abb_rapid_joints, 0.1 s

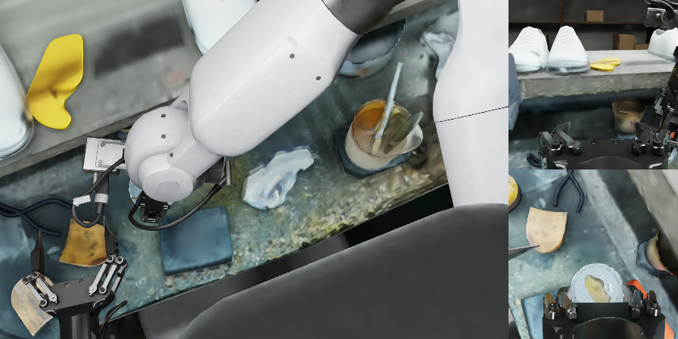R joints -138 -81 82 111 128 -31 32, 324 81 72, 11 18 -98, 91 -42 2, 71. L joints 128 -69 -29 -136 -12 -8 -5, 293 194 157, 95 -16 -27, -16 -99 3, 88. Camera 118 -4 1024, 18 -7 -98, -36 -93 0
T_ROB_R: MoveAbsJ [-138.4,-81.5,81.7,111.3,127.7,-31.1,31.8], vmax, fine, tool0;
T_ROB_R: g_MoveTo 70.5;
T_ROB_L: MoveAbsJ [127.7,-68.6,-29.4,-135.5,-12.5,-7.7,-5.5], vmax, fine, tool0;
T_ROB_L: g_MoveTo 87.8;

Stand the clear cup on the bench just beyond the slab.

T_ROB_R: MoveAbsJ [-138.5,-81.7,82.0,110.3,127.8,-31.5,31.4], vmax, fine, tool0;
T_ROB_R: g_MoveTo 64.1;
